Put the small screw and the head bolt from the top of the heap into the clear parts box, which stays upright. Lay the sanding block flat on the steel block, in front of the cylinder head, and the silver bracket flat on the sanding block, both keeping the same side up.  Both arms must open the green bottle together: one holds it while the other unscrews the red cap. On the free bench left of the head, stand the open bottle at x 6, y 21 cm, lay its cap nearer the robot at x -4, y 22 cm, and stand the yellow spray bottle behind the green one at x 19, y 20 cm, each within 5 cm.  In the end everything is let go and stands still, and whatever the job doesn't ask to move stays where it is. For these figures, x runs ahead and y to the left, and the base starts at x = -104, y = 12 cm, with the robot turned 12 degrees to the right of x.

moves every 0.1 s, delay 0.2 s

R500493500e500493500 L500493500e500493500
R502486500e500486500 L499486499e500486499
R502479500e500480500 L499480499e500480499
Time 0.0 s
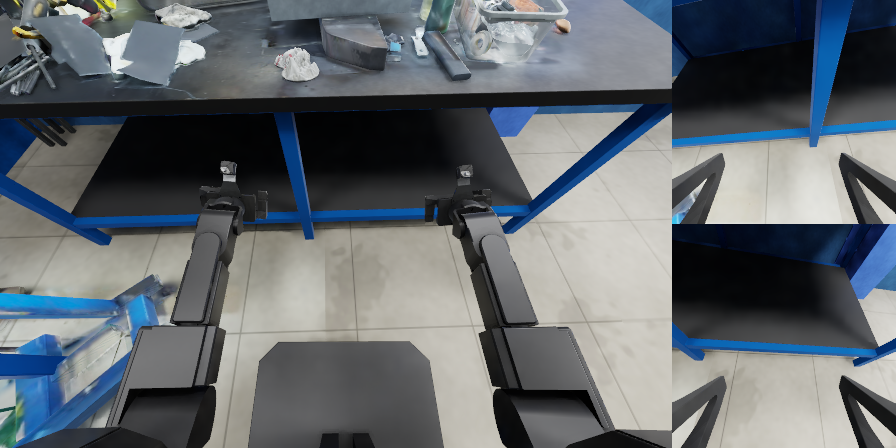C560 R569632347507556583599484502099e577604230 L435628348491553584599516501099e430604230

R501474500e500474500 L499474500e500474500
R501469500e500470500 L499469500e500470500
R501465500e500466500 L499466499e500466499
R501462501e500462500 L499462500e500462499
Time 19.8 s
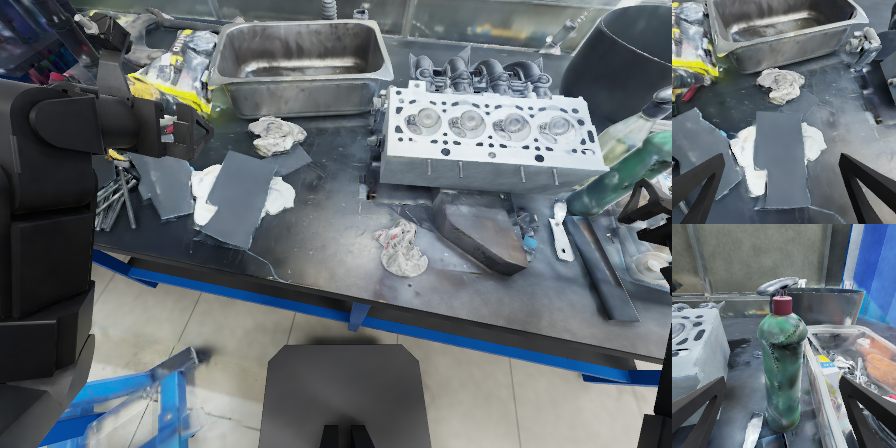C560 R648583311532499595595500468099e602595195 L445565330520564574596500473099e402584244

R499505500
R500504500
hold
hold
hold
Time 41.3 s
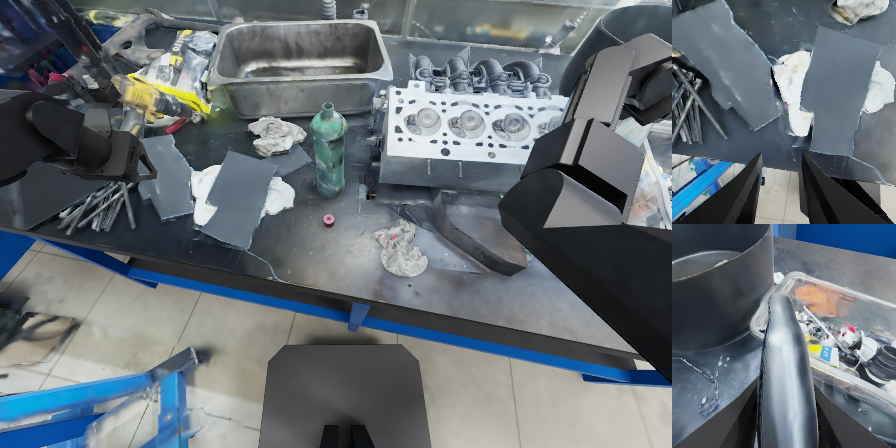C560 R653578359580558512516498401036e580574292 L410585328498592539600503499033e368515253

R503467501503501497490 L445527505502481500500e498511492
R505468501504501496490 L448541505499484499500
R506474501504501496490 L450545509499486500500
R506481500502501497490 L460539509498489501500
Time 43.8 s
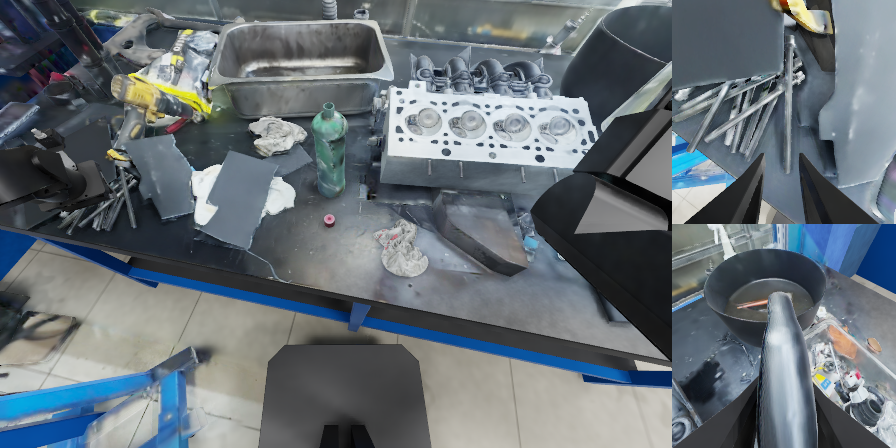C560 R648538359565555553564499423035e591572288 L374608332481590539590501543029e368523253

R498475484509477494490
R485479484508479495490
R471483485507481497490
R451494489506483499490
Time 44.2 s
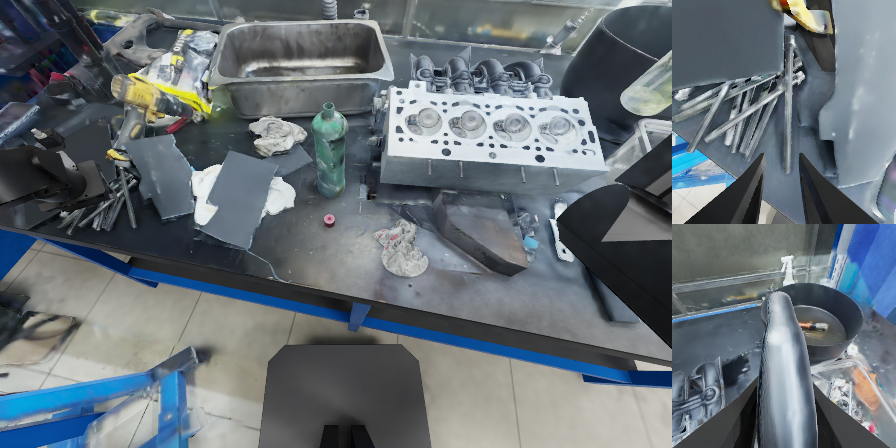C560 R643526357542541581589499454035e597573283 L374608332481590539590501543029e368523253

R440501489505485500490
R429506492505483501490e483522487
R430505492505484501490e489520484
R433504490504484498490
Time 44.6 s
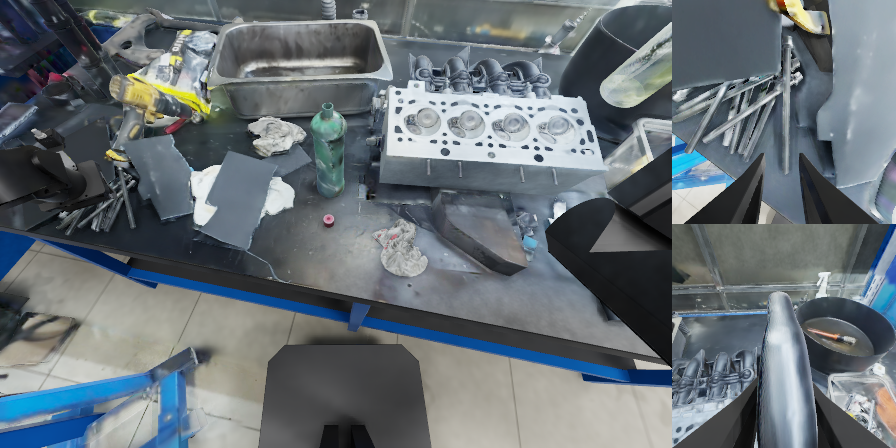C560 R624522352522534591597501476035e595578280 L374608332481590539590501543029e368523253

R431501490505484500490
R428503493505483501490e488513491
R427504494504482501490e496511487
R433506497502484497490
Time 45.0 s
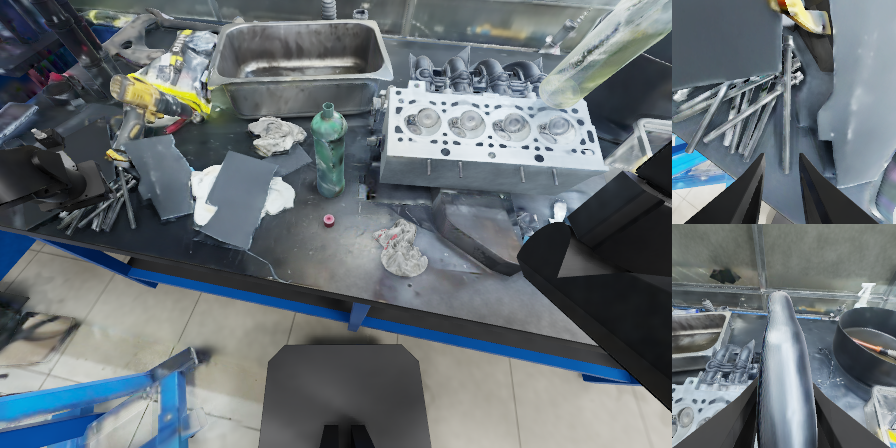C560 R597522349502528596600501498035e589584277 L374608332481590539590501543029e368523253

R433501503503484500490
R429499511501484502490e487496512
R428498516499484501490e493489518
R435496520498485498490
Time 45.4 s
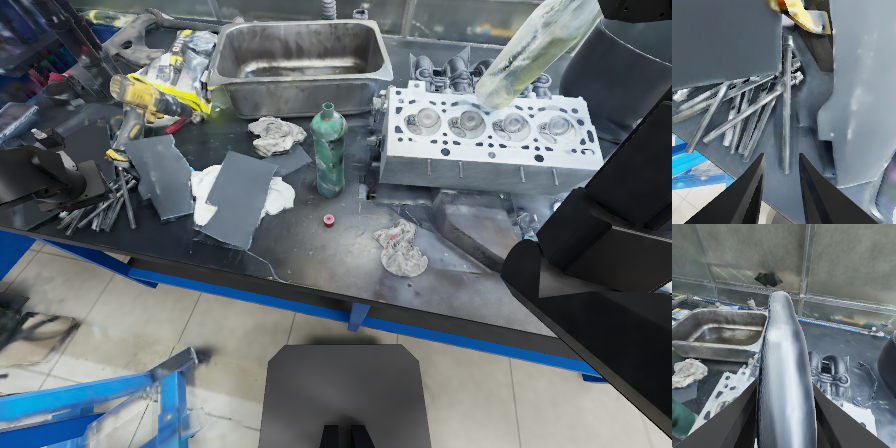C560 R570524349482525595598500519035e585586277 L374608332481590539590501543029e368523253

R439497525497487501490
R434499528496486503490e479483527
R433501528495485502490e483480526
R437501528496486499490
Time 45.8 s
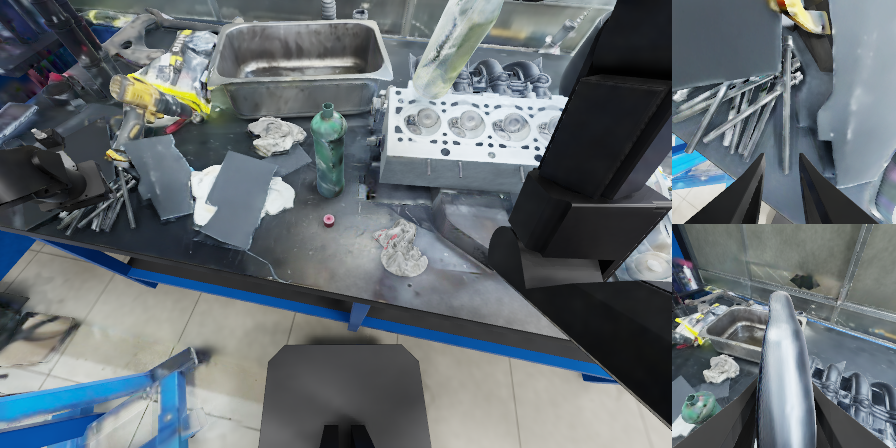C560 R543522357464526590593498537035e579581285 L374608332481590539590501543029e368523253

R438500529496487501490
R434505528495485502490
R434512528494484502490e480479520
R451535529489490497490e489485513
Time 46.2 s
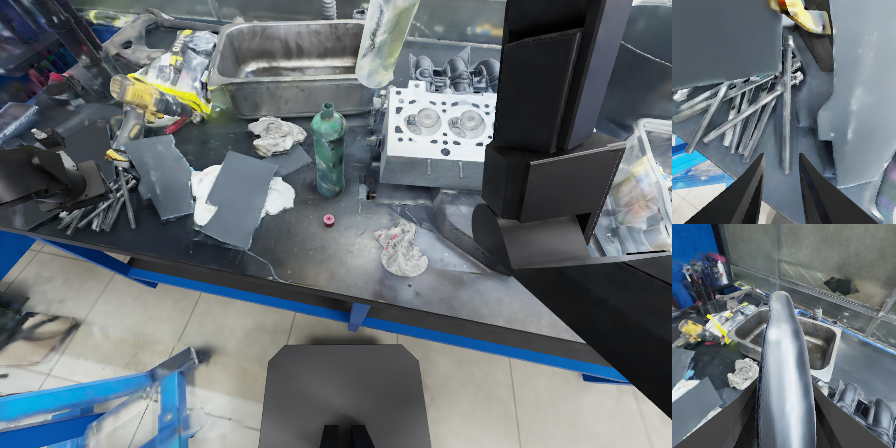C560 R518521367449529581584496554035e572573295 L374608332481590539590501543029e368523253

R467553529486495491490
R480565527485498492490
R485568524486499493490
R488569519486499494490
